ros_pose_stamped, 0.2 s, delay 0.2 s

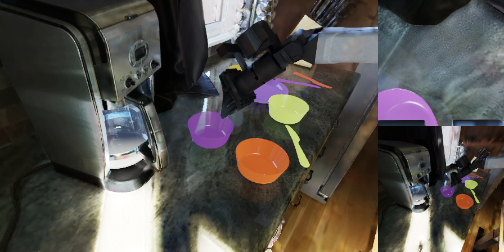R 534 92 61, 65 15 -75, -4 -97 -23, 1. Camera 271 548 411, 52 -60 -60, -75 -66 2
pose: {position: {x: 0.5344, y: 0.0916, z: 0.0609}, orientation: {x: -0.933, y: 0.057, z: -0.341, w: 0.102}}
gripper: {position: 0.0007}

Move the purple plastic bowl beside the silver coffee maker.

pose: {position: {x: 0.5379, y: 0.0906, z: 0.0528}, orientation: {x: -0.930, y: 0.057, z: -0.348, w: 0.103}}
gripper: {position: 0.0000}
